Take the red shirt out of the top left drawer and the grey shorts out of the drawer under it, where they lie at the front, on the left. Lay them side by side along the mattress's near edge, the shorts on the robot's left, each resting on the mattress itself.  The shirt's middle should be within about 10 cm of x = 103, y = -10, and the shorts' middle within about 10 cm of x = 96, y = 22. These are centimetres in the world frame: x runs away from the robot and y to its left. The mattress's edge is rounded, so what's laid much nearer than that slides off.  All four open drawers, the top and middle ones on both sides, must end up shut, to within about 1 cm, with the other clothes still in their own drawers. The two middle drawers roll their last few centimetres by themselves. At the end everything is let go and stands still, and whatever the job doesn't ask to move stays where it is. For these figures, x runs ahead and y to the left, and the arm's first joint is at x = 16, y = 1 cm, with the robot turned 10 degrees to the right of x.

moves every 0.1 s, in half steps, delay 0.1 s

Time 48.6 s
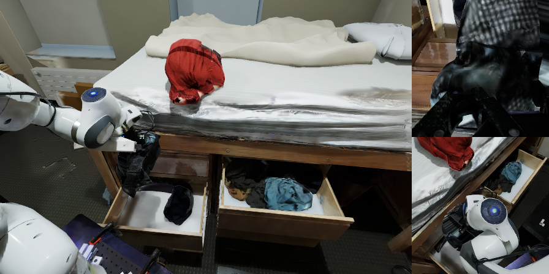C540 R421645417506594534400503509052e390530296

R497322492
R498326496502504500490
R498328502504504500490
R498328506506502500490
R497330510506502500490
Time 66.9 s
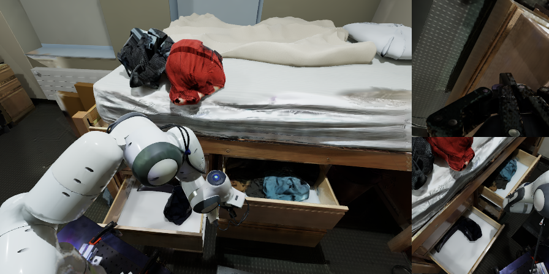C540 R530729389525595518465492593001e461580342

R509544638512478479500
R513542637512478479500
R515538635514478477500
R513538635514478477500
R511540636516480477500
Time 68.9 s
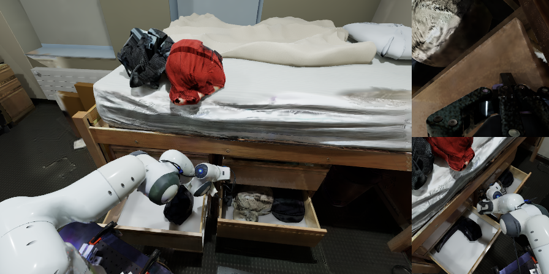C540 R532743455543575551440482578001e451630359

R484514547502492496500
R484512545502492496500
R484512545500494496500
R484510545500494496500
R481510542500494496499
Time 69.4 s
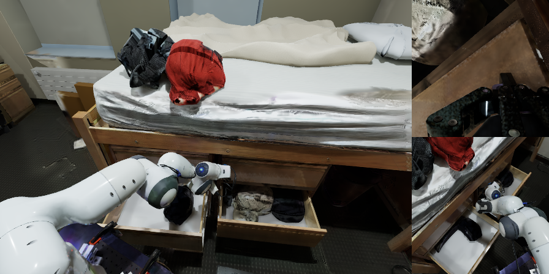C540 R533744458542574552439481577001e449634359

R479510536502494498500
R478510530
R478510524
R478510524
R478510524
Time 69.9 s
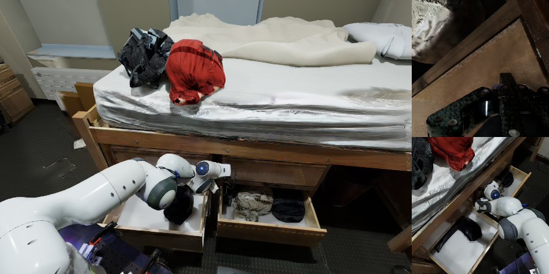C540 R533744460542574552438481576001e448637359

R480508522
R485506515
R492504507
R498498506
R500494506
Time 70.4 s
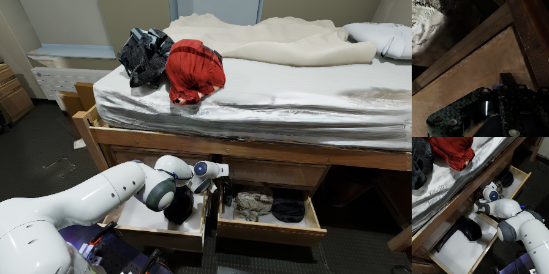C540 R530746462542574553437481575001e446639359

R500494506
R498494506
R498494506
R496494474492496499500
R494494444484490499500
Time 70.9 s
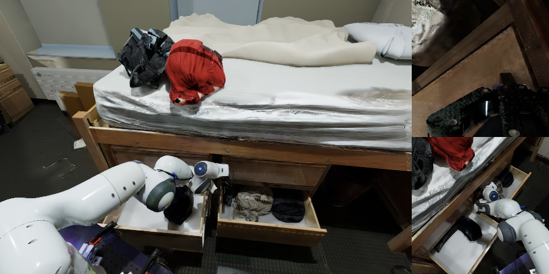C540 R530746462542574553437482575001e447639359

R491494414476486500500
R491492390472486500500
R488490377470486500500
R478488371468486503500
R470492370470488504500
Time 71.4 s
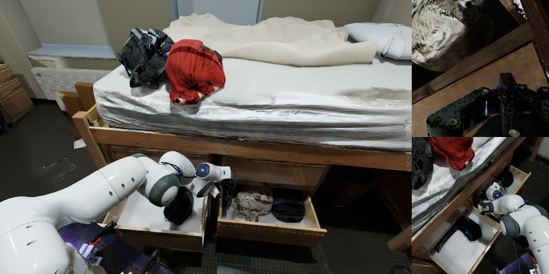C540 R531748449539580545432492573001e452628358

R464496370473490508500
R462500371475492510500
R460504373477496512500
R460508375477498514500
R458512379479500516499
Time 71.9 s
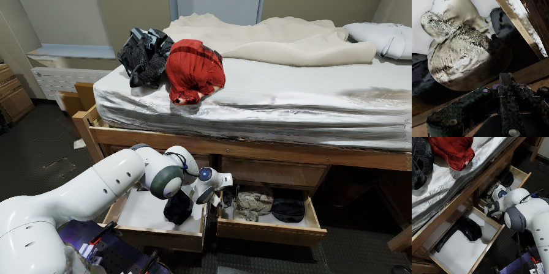C540 R529752430534588534431498573001e456617357

R457514381479502518500
R457516381479502520500
R459514383479504520500
R459514385481504520500
R459514387481504520500
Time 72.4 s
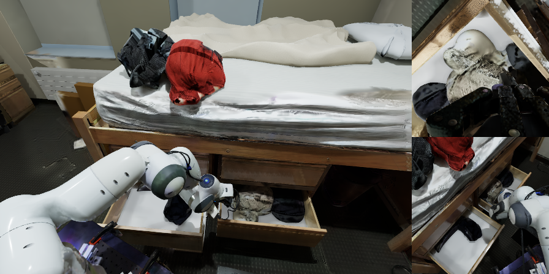C540 R525759412527593524435499576001e460613354

R457514387482504522500
R459520391484504521500
R460524395483504519500
R460528399485504519500
R464546423487502515500
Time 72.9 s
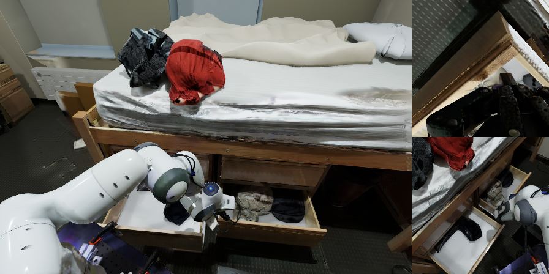C540 R522766394518598513440500580001e463612350

R470564444491500511500
R473580460495498508499
R482594479498496506500
R489602491
R498604500
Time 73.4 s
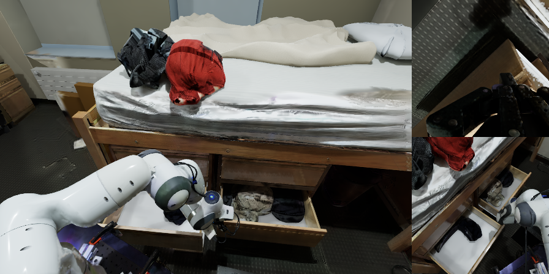C540 R518779387513599508441501581001e463621348

R501580518502494500500
R504556532504492498500
R506530546504490498500
R504514552504490498500
R502506554504490498500
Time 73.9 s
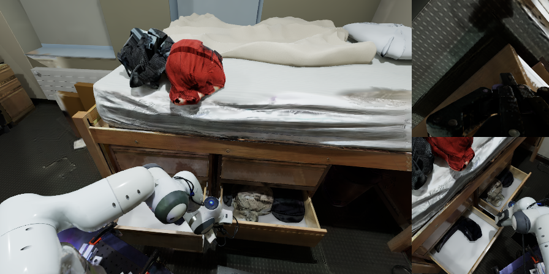C540 R518790392514599510439501579001e460634348

R504500554504490498500
R509498569506488496499
R513498585508488493500
R514498599509486491500
R513498593509486491500
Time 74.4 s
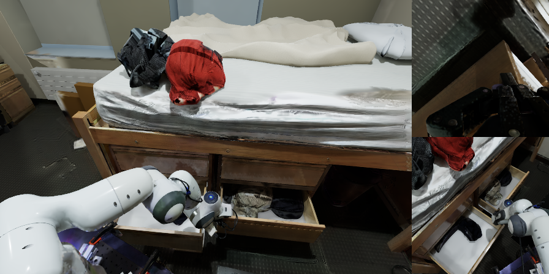C540 R519790402515598512435500576001e457638350

R512500579508488493500
R513480587509488491500
R514458599511488489500
R515440613511486489500
R514430623513486487500
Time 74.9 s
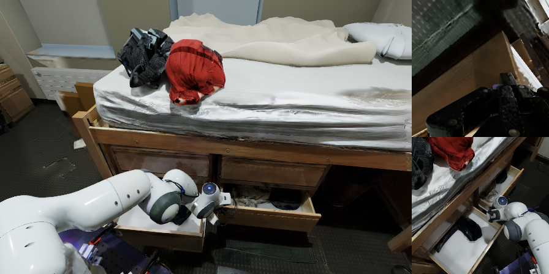C540 R521785421520596519430500571001e451643352

R514416631513486487500
R514408627513486489500
R499392592511488491500
R486376555509490493500
R485406517504494496500
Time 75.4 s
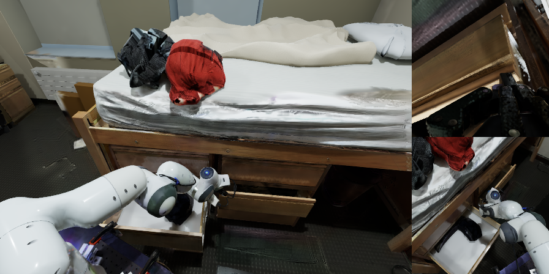C540 R523770443526592529424500566001e448642356

R481438491
R480470475
R482488471
R484494473
R488494477
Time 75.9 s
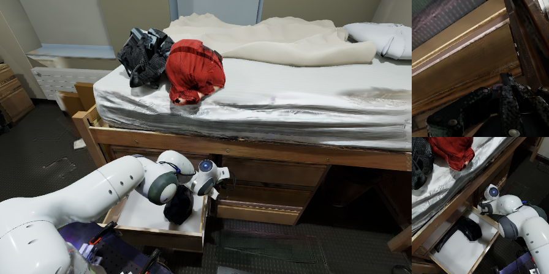C540 R523760447527591531424500565001e449631360

R486498477
R482510471496498504499
R479522468494500506500
R480528470496500506500
R482524479
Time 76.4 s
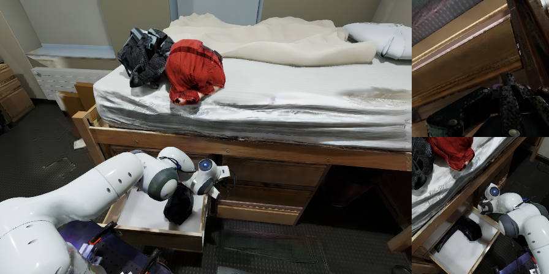C540 R522758445527591531423501564001e450627360

R489516493
R496506500
R502500506
R504498506
R504498506
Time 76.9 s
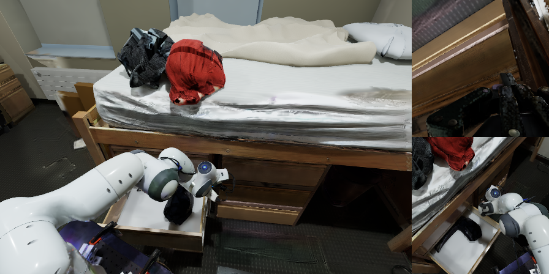C540 R521760444525592531423500564001e451627360

R504500506
R504500504
R504502504
R502502502
R502504502
R500504502
R500504500
R500506500
R500506500
R480506477494496502500
R460506453492490503500
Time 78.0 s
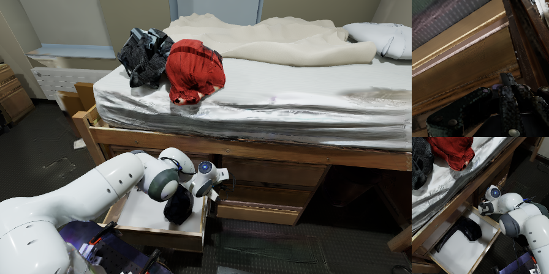C540 R521760444526591531423500563001e451626360

R445504432488484505499
R433498419486482505500
R427488411485480507500
R423480410485478507500
R419474408485478507500
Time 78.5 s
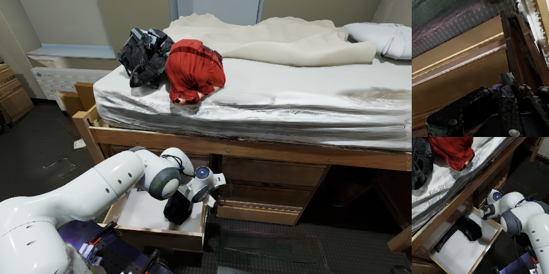C540 R512765433520594527417502556001e453621359

R418474404485478507500
R416474402485478507500
R416474402485476507500
R418474404485476507499
R418472404487478507500
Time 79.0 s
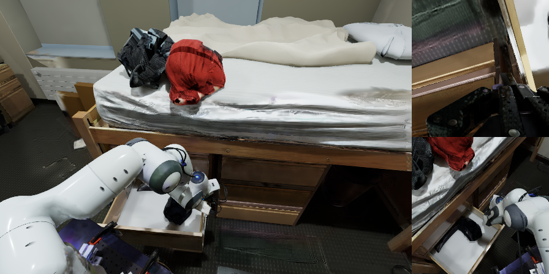C540 R500765418514597520411503545001e455612358

R420472404487478507500
R420472404487478507499
R422472404486478505500
R424472406486478505499
R426472403486478505499
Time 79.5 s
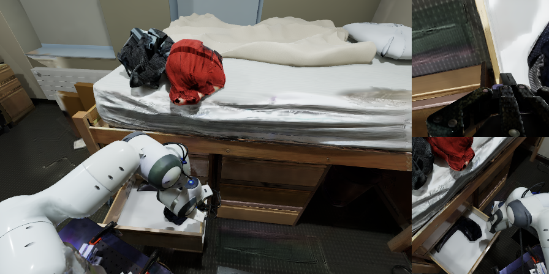C540 R488766405508599514406502534001e456605357

R428474403486478505499
R430474403486478505499
R430474403486478503499
R432476405486478503500
R435482407486480503500
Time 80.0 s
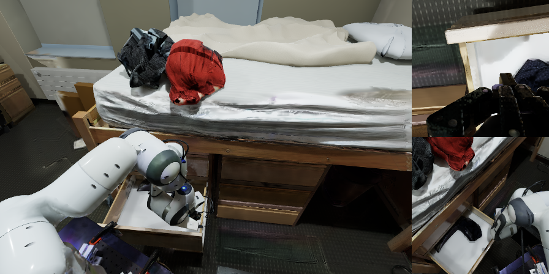C540 R476767390502600507402500522001e455601357

R435486409488482503499
R439490409488484503500
R447510418490488503500
R456530425492490503499
R461550435494494502499
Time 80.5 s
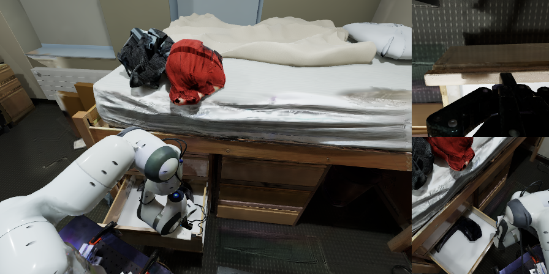C540 R464770374498600498401498512001e454603358

R472570454
R482584473
R494576504
R502562524504496496500
R507538540506498494499
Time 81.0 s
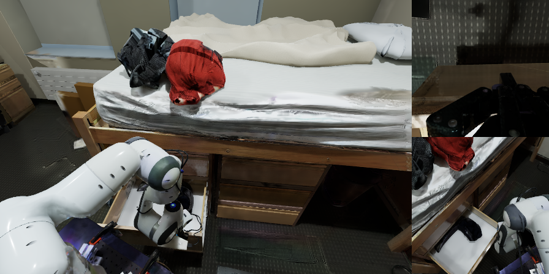C540 R459783370496600496401496511001e454612359

R510518547506498494499
R510504551506502494500
R508498552504504496500
R506496552504506496500
R507496562506506496500
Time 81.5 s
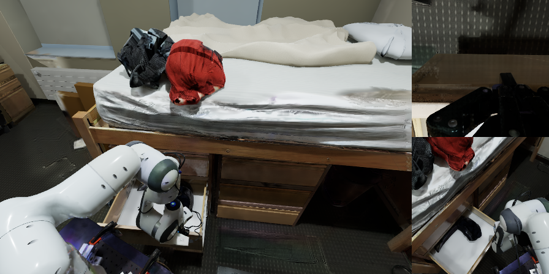C540 R460786377498600499400499508001e451617361

R510496581509506493500
R511494595511506493500
R512494607513506491500
R513492615515506491499
R513492617517504491499
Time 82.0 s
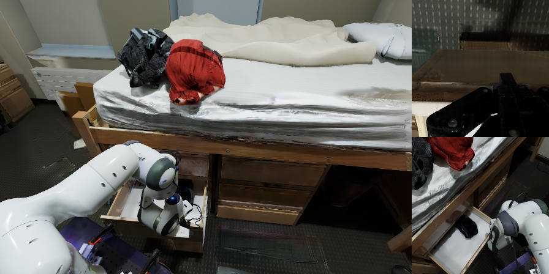C540 R462786392502600506400502508001e447619364

R513494615517504491499
R513496611517506491500
R512496607517506491499
R512498605517506491500
R512498605517506491499
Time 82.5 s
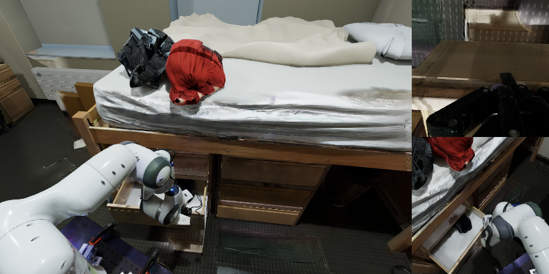C540 R464784412507599515401506508001e442622367

R512498607517506493500
R512498607515506493499
R513496609516506495500
R511496610514506495499
R509498610512504497499
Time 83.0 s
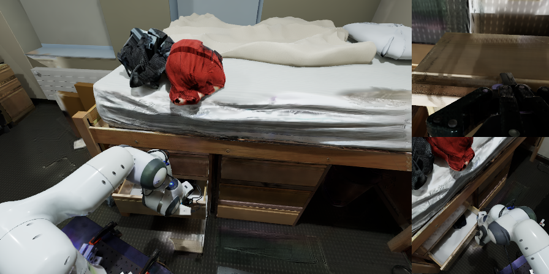C540 R466783430512596525401509510001e438628369

R509498610510504497499
R508498608510504497499
R508500606510506497499
R506502606510506499500
R506504604510504499500
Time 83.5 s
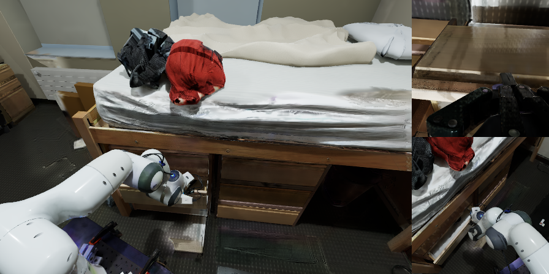C540 R467782449513594531401511510001e433634369

R506504604510504499499
R503468540504504500527
R498434478498506500526
R494404422494506500540e525340532
R491372386490506501540e530294530
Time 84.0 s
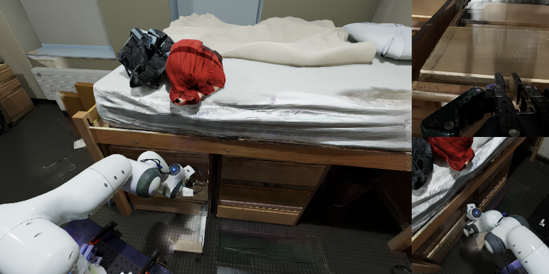C540 R468779459514593535401511510019e431637368

R492388394488504503540
R482382371482504505540
R475416386484502505538
R475402380488502505529
R476412400490502503526
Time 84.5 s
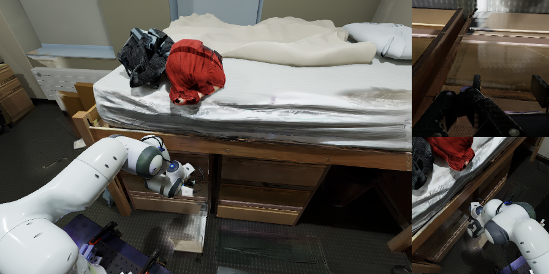C540 R469764447515594531401512511067e435615371

R481420413492502503516
R485438437494502502506
R487454457
R490468469
R492476475
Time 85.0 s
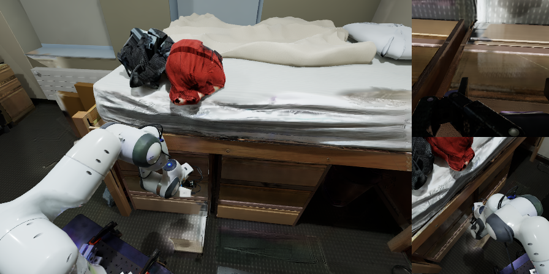C540 R467755438514595528401511511088e436602371

R492478479
R495482482
R495488486
R497492492
hold
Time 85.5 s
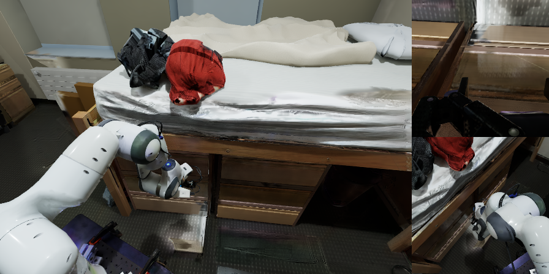C540 R467752435513595528401511512088e436599370

hold
R500504502
R500506504
R500504504
R500504504
R502504504
R502504504
R502504504
R500504504
R502504504
R502504504
R502504504
R500506502
R500506502
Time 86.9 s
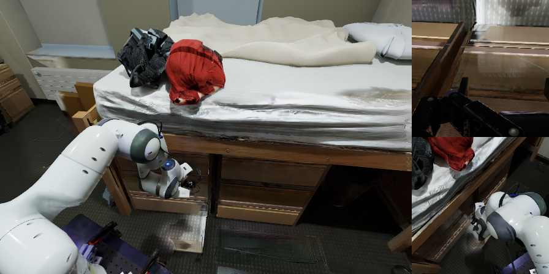C540 R467752435513595528401511512088e436598370

R500504500
hold
hold
hold
hold
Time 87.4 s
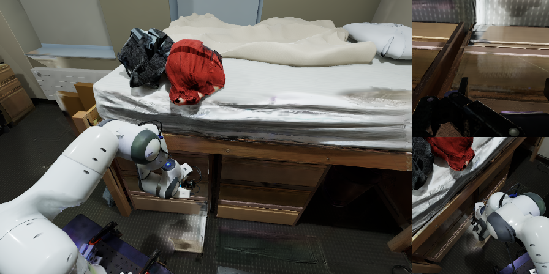C540 R467752435513595528401511512088e436599370

hold
hold
hold
hold
hold
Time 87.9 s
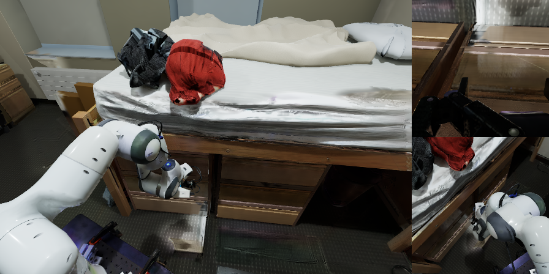C540 R467752435513595528401511512088e436599370

hold
hold
hold
hold
hold
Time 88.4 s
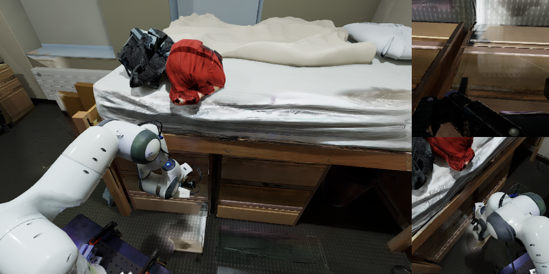C540 R467752435513595528401511512088e436599370

done
